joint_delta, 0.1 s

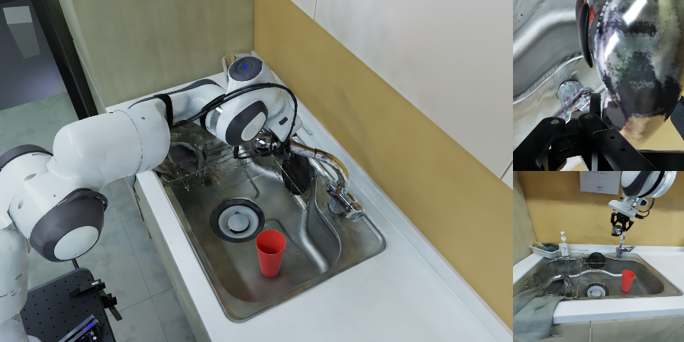R joints 5 22 9 -89 -7 138 57, 764 165 233, 43 7 -90, 59 74 34, 58. Camera 273 -499 1059, 33 57 -75, 87 -49 1

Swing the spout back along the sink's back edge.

R548559477570493542658499
